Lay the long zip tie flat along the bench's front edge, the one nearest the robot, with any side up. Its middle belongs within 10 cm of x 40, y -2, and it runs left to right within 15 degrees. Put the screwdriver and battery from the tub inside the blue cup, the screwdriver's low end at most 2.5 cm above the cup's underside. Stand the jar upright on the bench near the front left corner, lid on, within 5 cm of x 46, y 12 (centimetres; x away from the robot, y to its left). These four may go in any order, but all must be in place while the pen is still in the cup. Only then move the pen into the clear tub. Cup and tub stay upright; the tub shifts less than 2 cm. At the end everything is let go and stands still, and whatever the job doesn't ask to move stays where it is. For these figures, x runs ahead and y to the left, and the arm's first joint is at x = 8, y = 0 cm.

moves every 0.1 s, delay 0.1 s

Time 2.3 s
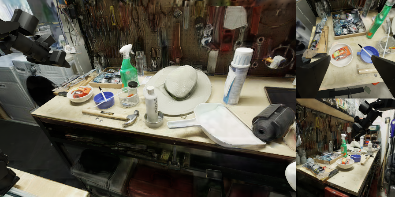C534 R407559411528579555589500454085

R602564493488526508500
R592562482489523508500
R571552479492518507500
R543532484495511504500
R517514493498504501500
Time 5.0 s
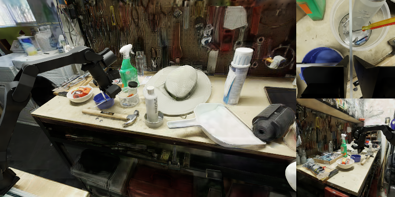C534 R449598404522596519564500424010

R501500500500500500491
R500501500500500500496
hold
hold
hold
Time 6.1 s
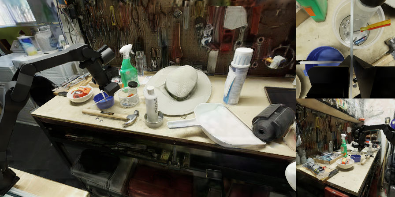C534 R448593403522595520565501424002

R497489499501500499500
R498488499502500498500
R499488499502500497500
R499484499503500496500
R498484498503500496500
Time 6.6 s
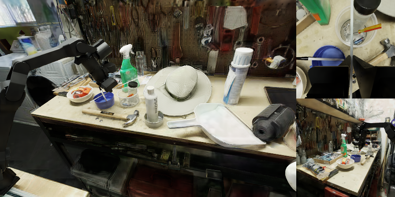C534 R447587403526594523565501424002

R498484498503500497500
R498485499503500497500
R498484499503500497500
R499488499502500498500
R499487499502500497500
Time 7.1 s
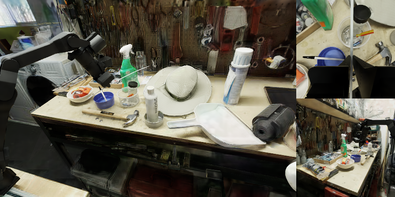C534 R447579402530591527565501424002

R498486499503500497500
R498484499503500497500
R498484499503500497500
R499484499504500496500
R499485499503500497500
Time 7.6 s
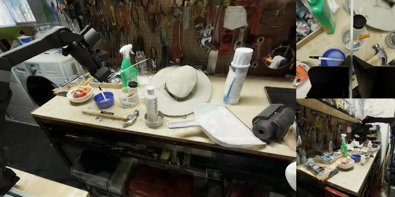C534 R446572402535588532565502424002

R499484499503500497500
R499488499502500498500
R498489499502500497500
R499486499503500497500
R498485499504500497500
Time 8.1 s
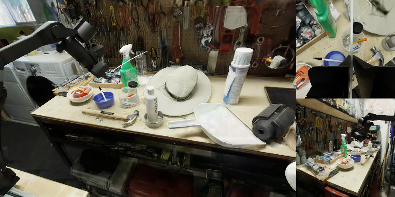C534 R446565402539585536565502424002

R499485499503500497500
R499492499
R499496500
hold
hold
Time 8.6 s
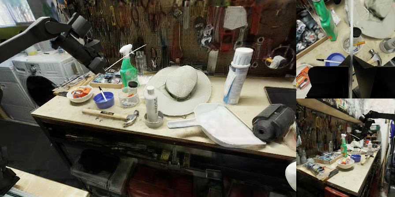C534 R445562401541583538565502424002

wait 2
R499500501
R496502503501501501500
R491506505501503503500
R485509508501504505500
R481511510501505506500
R477513512501507508500
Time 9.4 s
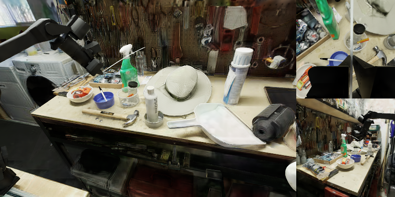C534 R440565404538585537561507421002

R472515512501508509500
R468516513500509509500
R465518512500510509500
R462518511500511509500
R459521510499512509500
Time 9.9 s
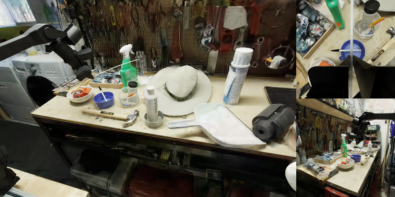C534 R421574411531590530543514411002

R458520508499513509500
R456521506498514508500
R454521504498514507500
R455521500498515506500
R455520498498514505500
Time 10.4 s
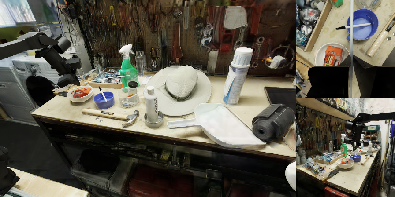C534 R401583413527594520522514403002

R457519495498514504500
R459518493498514503500
R461518491498514501500
R463517489499514500500
R466516488499513500500
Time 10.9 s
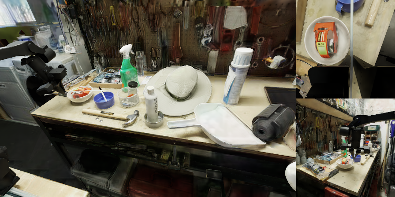C534 R380592409529595509498510401002

R469514487499512499500
R472512487500511498500
R476511486500510498500
R480510487500509498500
R483509488500507497500
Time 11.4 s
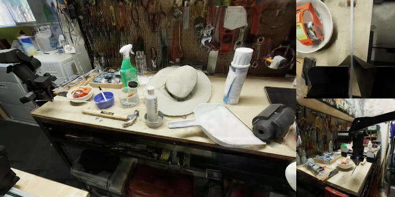C534 R367597402534594503480510403002

R486507489501506497500
R489506491501505498500
R492504494501504499500
R495502497
hold
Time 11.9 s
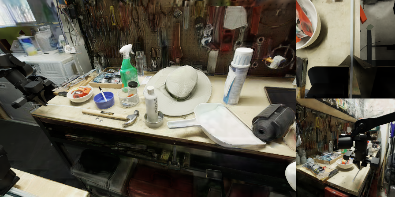C534 R361600398538593501473512404002

hold
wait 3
R500506500499501502500
R500513501498500503500
R500516501498500504500
R500516502498500504500
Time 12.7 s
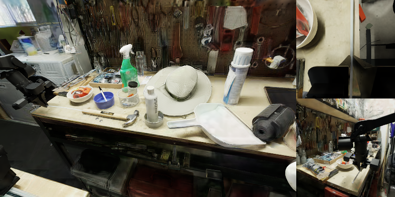C534 R362604398534594499472509404002

R500512501499500504500
R500512501
R499513501
R500513500499500501500
R500508500499500501518
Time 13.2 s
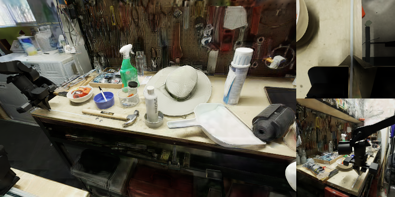C534 R362610398531595498472508404002

R500503500499500501518
R500500500500500500512
hold
hold
hold
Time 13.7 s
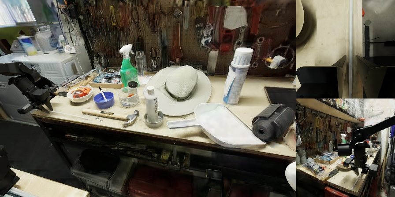C534 R362610398530595498472507404019

hold
hold
R500494500501499500540
R500488500501498500540
R500485500501498499533
R500484499501499499512
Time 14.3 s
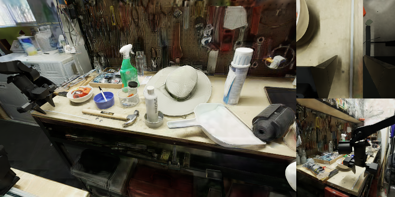C534 R362607399531595500473508404062

R499487500501499499500
R500487500503497499500
R500486500504495498500
R500485500504494498500
R500485500504494498500
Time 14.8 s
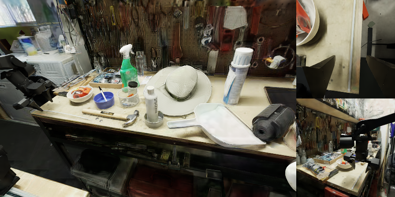C534 R362600399533594506479513403064

R500486500504495499500
R500487500504495498500
R500486500504494498500
R500488500503495498500
R500494500502498499500
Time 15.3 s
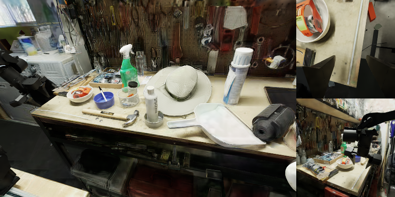C534 R362593399534593515489520403064

hold
hold
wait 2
R502500501
R505500505500498500500
R511499510501497499500
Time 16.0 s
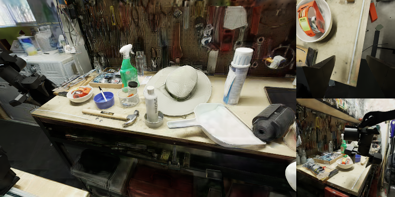C534 R363593399534593516489521403064

R516499515501496498500
R522498520501496498500
R529497522501495497500
R536496524502494496500
R542496525502493495500
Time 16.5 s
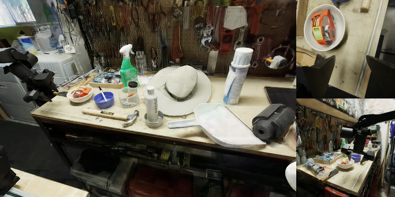C534 R375592409536591521498523403064

R548495525501492493500
R553494524501492492500
R559494521501493491500
R563493517500493489500
R567493512499493488500
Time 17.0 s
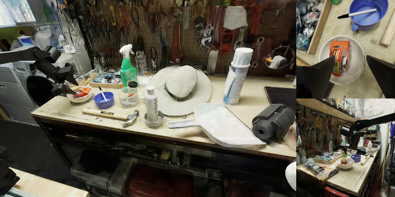C534 R403590420543586527514524404064

R569493507498494488500
R571492502497495488500
R569492499497495487500
R567492494496495487500
R563493489495496488500
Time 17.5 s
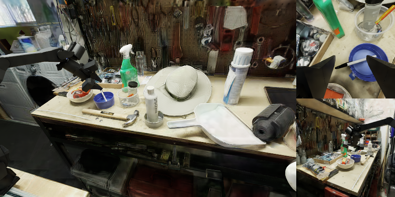C534 R440587420558576529530513405064

R558492487495497489500
R551493486495497490500
R543494486495498491500
R535496487495499492500
R525496490497499494500
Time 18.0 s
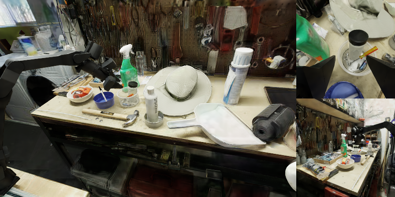C534 R461585413567569526534502406064

R515497494498499497500
R506499498
hold
hold
hold
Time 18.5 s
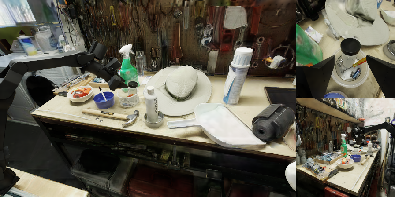C534 R465584412569568525535499406064

hold
R504505502
R508510503
R510511503
R510510502501500499500
R508508502
R508509503
